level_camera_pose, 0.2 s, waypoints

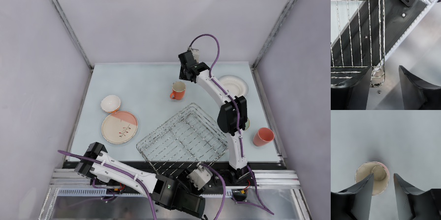R 102 777 690, 3 68 73, 99 9 -13, 34. L 71 787 109, 47 79 39, 64 1 -77, 46. Camera 955, -2 86 52, 100 2 0
R525694422503568573599509487034 L518697277547579539564501423046

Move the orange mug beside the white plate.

R526704421511574566598502481035 L518697277547579540564501423046
